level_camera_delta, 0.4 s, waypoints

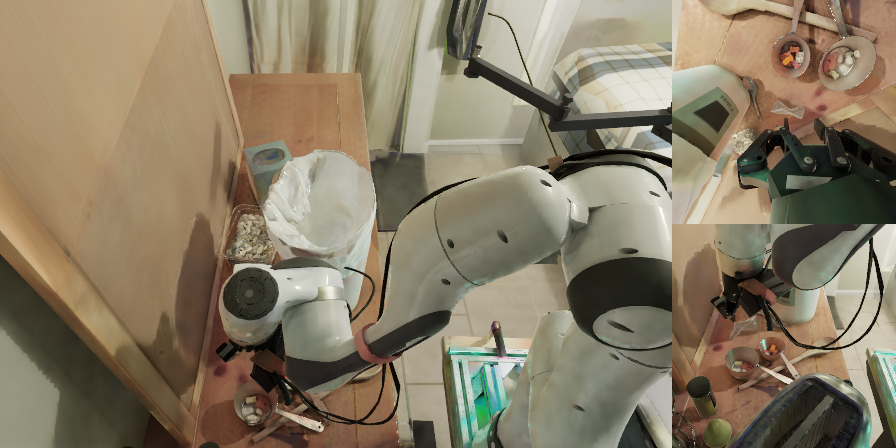R -166 823 457, -16 93 34, -68 15 -72, 49. Camera 941, 0 74 67, 100 0 0

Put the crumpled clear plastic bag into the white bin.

R499506506512440472499
